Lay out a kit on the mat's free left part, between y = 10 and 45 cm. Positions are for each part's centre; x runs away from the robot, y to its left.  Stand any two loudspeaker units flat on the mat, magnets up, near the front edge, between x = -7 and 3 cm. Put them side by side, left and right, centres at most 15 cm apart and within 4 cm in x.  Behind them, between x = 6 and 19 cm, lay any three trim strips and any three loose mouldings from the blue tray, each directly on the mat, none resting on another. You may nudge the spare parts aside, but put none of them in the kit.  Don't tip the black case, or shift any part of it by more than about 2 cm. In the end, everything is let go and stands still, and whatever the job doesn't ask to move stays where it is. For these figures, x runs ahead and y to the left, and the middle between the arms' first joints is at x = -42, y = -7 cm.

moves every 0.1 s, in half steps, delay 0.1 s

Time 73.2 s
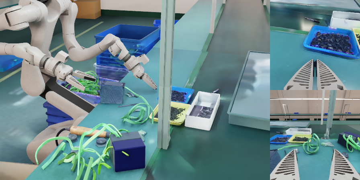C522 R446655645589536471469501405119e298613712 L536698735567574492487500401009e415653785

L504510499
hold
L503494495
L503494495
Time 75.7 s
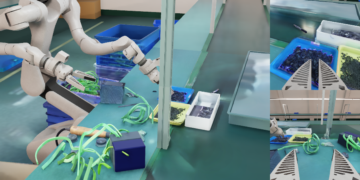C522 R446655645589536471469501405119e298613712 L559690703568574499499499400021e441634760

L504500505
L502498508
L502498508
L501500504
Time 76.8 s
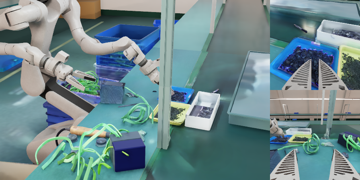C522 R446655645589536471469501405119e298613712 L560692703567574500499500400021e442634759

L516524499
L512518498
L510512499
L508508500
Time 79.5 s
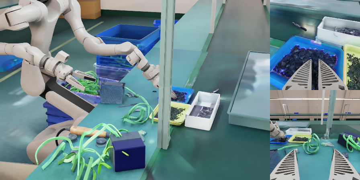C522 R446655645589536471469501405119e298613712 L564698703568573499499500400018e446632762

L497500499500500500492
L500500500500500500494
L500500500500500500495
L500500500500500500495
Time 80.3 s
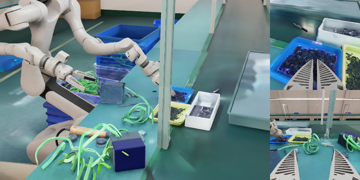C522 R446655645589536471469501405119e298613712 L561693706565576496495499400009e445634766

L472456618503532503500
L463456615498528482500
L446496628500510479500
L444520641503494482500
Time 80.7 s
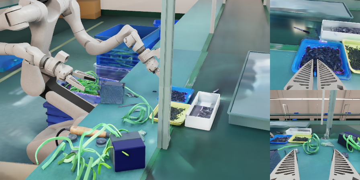C522 R446655645589536471469501405119e298613712 L554684726564575482475498403009e441641787

L442538615501484496500
L447550605502478506500
L462556560500486506500
L475560527501494504500
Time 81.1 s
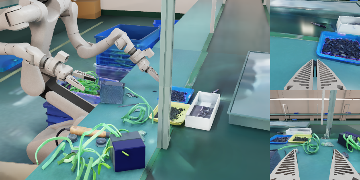C522 R446655645589536471469501405119e298613712 L545691749568573490485499401009e425649801

L491544518
L497528511e492496528
L502512508e498494521
L502502508
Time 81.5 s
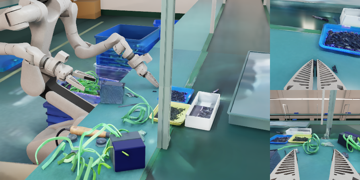C522 R446655645589536471469501405119e298613712 L542699751567574491487500401009e421649805

hold
hold
hold
hold
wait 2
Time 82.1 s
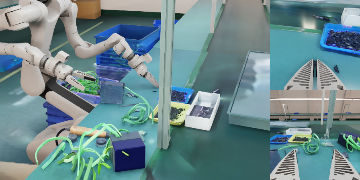C522 R446655645589536471469501405119e298613712 L542700752567574492487500401009e421649806

hold
hold
L500500500500500500514
L500500500500500500514
L509480489499490498510
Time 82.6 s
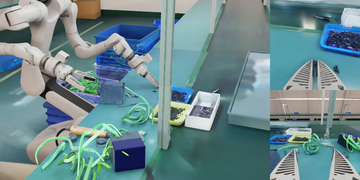C522 R446655645589536471469501405119e298613712 L542699752567574492487500401016e421649804

L517460476499480498500
L537438453499464496500
L552424440499452496500
L563434407496482493500e540472353
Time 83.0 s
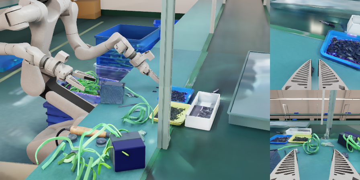C522 R446655645589536471469501405119e298613712 L547691749569572508508503400022e425649789

L564454371493516492500
L571492404499508498500
L576520430501494504500
L561520441500488506500
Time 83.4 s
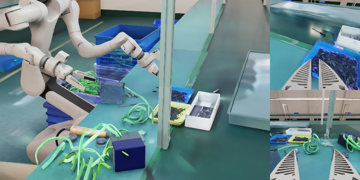C522 R446655645589536471469501405119e298613712 L560687728570571506509500400022e435642770

L546514460500484506500e552442444
L526502481499490503500e527466464
L509492481
L502496499
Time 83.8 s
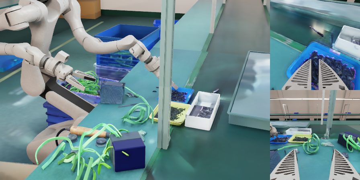C522 R446655645589536471469501405119e298613712 L567690721567574511517499401022e444633762

L503498501
hold
hold
hold
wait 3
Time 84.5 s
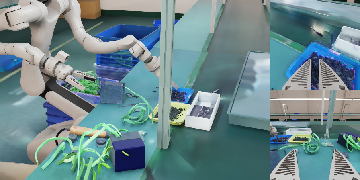C522 R446655645589536471469501405119e298613712 L567689721567573511517499401022e444633762

hold
L505514503
L510528505
L513530507
L513526507
L509518503
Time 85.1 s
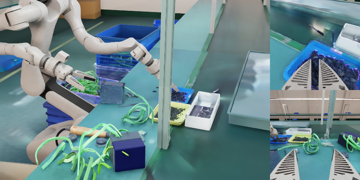C522 R446655645589536471469501405119e298613712 L569695722567574511517499401022e446633763

L508514504
L506508500
L504504501
L504502501
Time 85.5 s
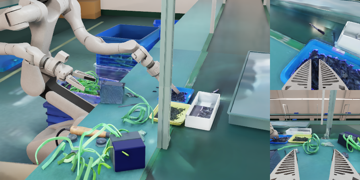C522 R446655645589536471469501405119e298613712 L570698722567574511517499401022e447632764

hold
L502500499
L502500499
L502502499
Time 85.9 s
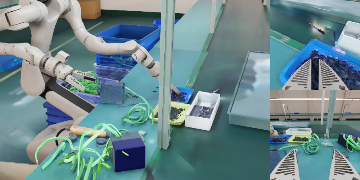C522 R446655645589536471469501405119e298613712 L571698722567574511517499401022e447632764

hold
hold
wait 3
L500502500500500500495
L500502500500500500495
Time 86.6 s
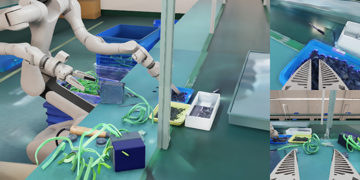C522 R446655645589536471469501405119e298613712 L571698722567573511517499401021e447632764

L498502501500500500491
L497502499500502500492
L499500498500502500494
L499500498501500502495
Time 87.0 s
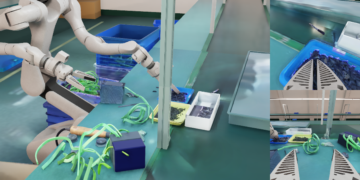C522 R446655645589536471469501405119e298613712 L571698722567573511516499401010e447632764

L499500498501500502495
L498500501500500500495
L498500501500500500505
hold
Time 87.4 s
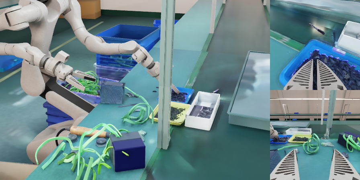C522 R446655645589536471469501405119e298613712 L571698722567573511516500401010e447632764

hold
hold
L487482504
L472462511
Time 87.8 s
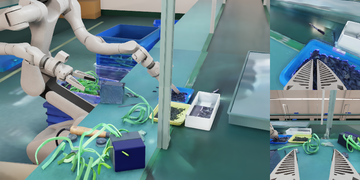C522 R446655645589536471469501405119e298613712 L571697723567573511516500401010e446633764

L446448528498510501500
L424446545498518501500
L408464569503522495500
L403482577503524491500
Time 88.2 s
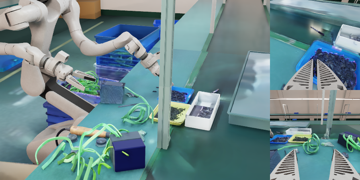C522 R446655645589536471469501405119e298613712 L559686728568573504507499400010e436641769

L405524578501526497500
L412554574502528508500
L442564554504516507500e454518581
L469564529503506503500
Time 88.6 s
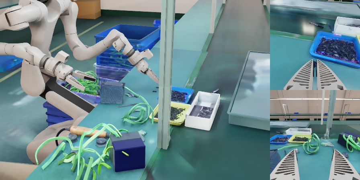C522 R446655645589536471469501405119e298613712 L542691741568573492489499401010e421651787

L488546508
L496530508
L501512504
L502502506
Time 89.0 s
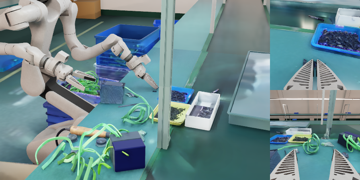C522 R446655645589536471469501405119e298613712 L539699743567574491487499401010e417652794

L503498503
L503498503
L503498503
L503498503
L503498501
hold
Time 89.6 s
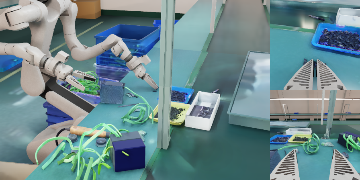C522 R446655645589536471469501405119e298613712 L539699743567574491487499401009e417652794

hold
L500494500500500500540
L500488500500500500540
L507476481501514504539
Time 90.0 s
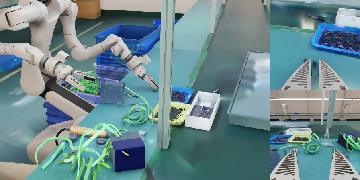C522 R446655645589536471469501405119e298613712 L539699743567574491487499401035e419651795

L515464460502528506519
L514456433503550510509e630424600
L516456430507564510500
L511458442514570512500e674330607
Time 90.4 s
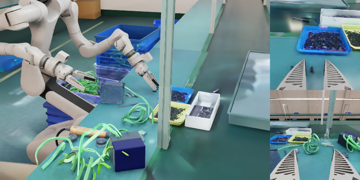C522 R446655645589536471469501405119e298613712 L538693728557577472460496408063e434642802

L514456466520566510500e658312561
L506454473523560512500
L493452473525558513500
L478454471529558512500
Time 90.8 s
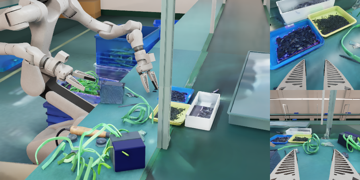C522 R446655645589536471469501405119e298613712 L530692714527588461420498440063e463609811

L461456468531560511500e575324405
L457456470532564507500e552338398
L461454470530568501500e528358390
L455462476525572499500e512388410
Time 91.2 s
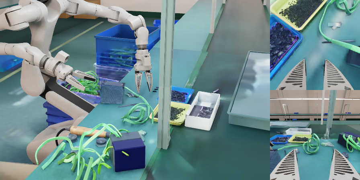C522 R446655645589536471469501405119e298613712 L516692711502597478402497479063e476581796

L458468480517572495500
L453484496513572494500
L449494505509574495500
L451500518507574496500
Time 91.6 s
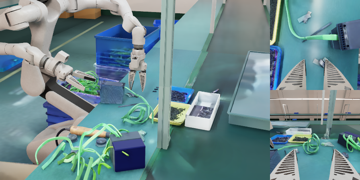C522 R446655645589536471469501405119e298613712 L506691712496600493405498531063e477565784

L453504523505574496500
L454504527503572495500
L454506527503570495500
L463502522501554497500
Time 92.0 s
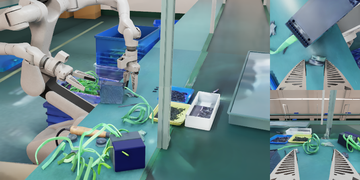C522 R446655645589536471469501405119e298613712 L496693718497600499434499575063e476560786

L473500513499538498500
L489498506499518498500
L497498499
L503498497
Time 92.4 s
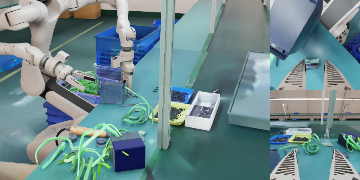C522 R446655645589536471469501405119e298613712 L491694721498600501453499588063e476558788

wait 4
L506510492500494500500
L508522485500490500500
L504530486501490502500
L499530490501490502500
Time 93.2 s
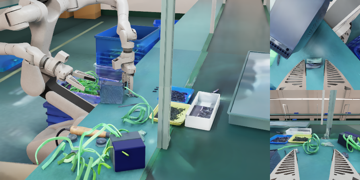C522 R446655645589536471469501405119e298613712 L493696719499600500450499586063e476560787

L496524495501494502500
L493518498
L496512499
L496508499
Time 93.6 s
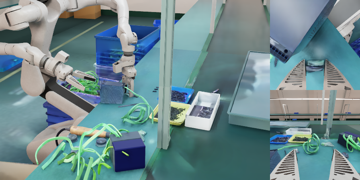C522 R446655645589536471469501405119e298613712 L493700718499600501447499585063e476563784

L496506499
L496506499
L496506501
L496504501
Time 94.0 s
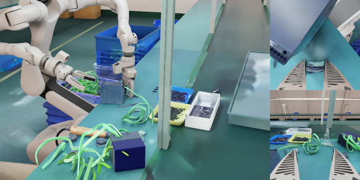C522 R446655645589536471469501405119e298613712 L493701718499600501447499585063e476563784

L496504501e498492494
L496504501e498492494
hold
L496502501
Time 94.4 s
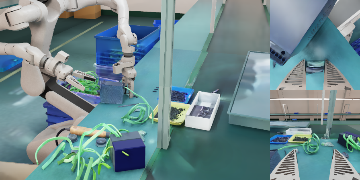C522 R446655645589536471469501405119e298613712 L493702718499600501447499585063e476563783

L496504501
L496504499
L496504501
L496504501
L496506501
L496506501
L496506501
L496506501
L496506501
L496506501
L496506501
L496506501
L496506501
L496506501
L496506501
L496506501
L496506501
L496506501
L496506501
L496502501500500500486
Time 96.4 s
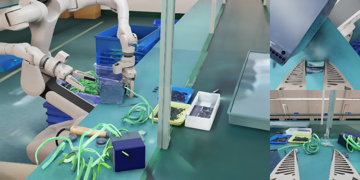C522 R446655645589536471469501405119e298613712 L493702718499600501447499585063e476563783

L496500501500500500486
L495500504501500502493
L495500504501498502494
L497500503500498500494
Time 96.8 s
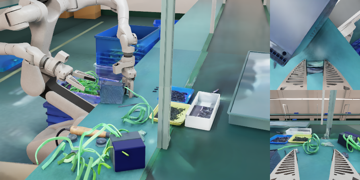C522 R446655645589536471469501405119e298613712 L493702717499600500447499585056e476563783

L497500503500500500504
L497500503
hold
hold
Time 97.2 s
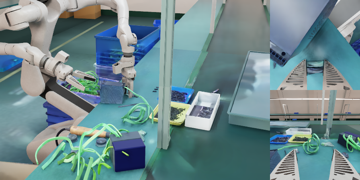C522 R446655645589536471469501405119e298613712 L493702717499600500447500585056e476562784

L509482510501496502500
L518462517501494502500
L553454536500480500500
L575456552499470498500
L585478570499464496500
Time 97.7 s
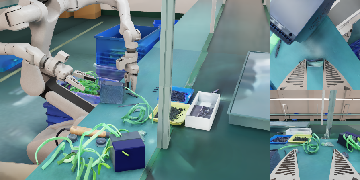C522 R446655645589536471469501405119e298613712 L499695723497600501440498580056e476560788

L581498577499462498500
L563524562500476500500
L544540539500490500500
L520536517
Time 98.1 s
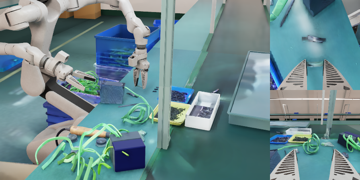C522 R446655645589536471469501405119e298613712 L513696736498600500425499566056e475560795

L511526507
L505514503
L504506501
L504502501
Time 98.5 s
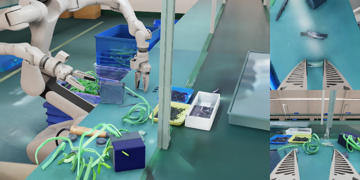C522 R446655645589536471469501405119e298613712 L514700738498600500424498565056e476563795

L504500501
L504500499
L504500499
hold
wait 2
